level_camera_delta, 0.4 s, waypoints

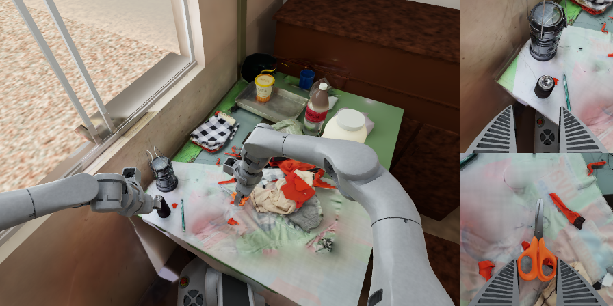R 22 980 571, -12 99 11, 53 -3 85, 60. L -302 864 467, -3 93 38, 100 0 7, 68. Camera 1025, -2 78 63, 100 2 0

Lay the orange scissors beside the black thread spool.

R498498499499500501493 L500500500500500500502
